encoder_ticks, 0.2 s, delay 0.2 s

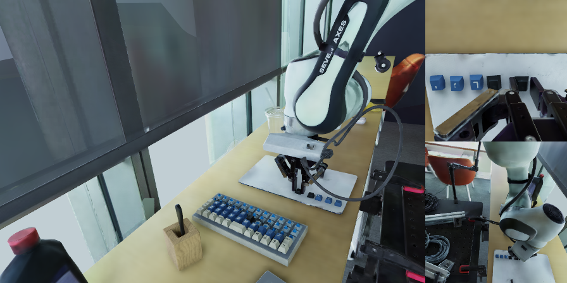R joints 2 38 -5 -125 12 163 77, 531 -46 22, 0 0 -100, 100 -2 0, 22. Camera 352 557 450, 56 -72 -41, -81 -57 -9
2072,2482,1986,623,2189,3900,2927,22

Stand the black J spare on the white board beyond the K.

2085,2460,1973,628,2184,3872,2934,22
